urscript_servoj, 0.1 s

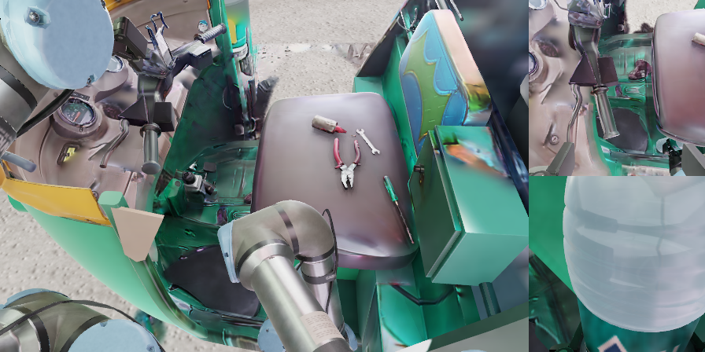R joints 121 13 101 -245 -120 51, 415 6 -287, 75 -17 -64, -42 -87 -26, 72. L joints 72 -127 110 -101 -80 -16, 372 300 537, 50 1 -87, 0 -100 -1, 87. Camera -122 1 840, 67 10 -74, 9 -99 -5
servoj([2.1032, 0.2286, 1.7626, -4.2788, -2.0960, 0.8829]) # right
rq_move(46) # right
servoj([1.2596, -2.2084, 1.9273, -1.7608, -1.4025, -0.2747]) # left
rq_move(0) # left

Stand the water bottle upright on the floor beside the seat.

servoj([2.0910, 0.3055, 1.6876, -4.3561, -2.1857, 0.6776]) # right
rq_move(159) # right
